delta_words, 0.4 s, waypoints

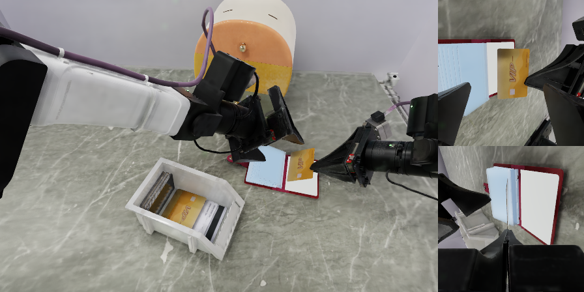R 213 438 341, -65 54 53, 53 83 -18, 0. L 133 419 373, 74 56 36, 64 -75 -16, 91. Camera 501, 2 75 66, 100 -3 0

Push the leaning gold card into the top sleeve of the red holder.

R down 6 near 1 cw 1 tipright 1 close 1 L up 1 near 2 tipaway 1 cw 1 tipright 1 open 1
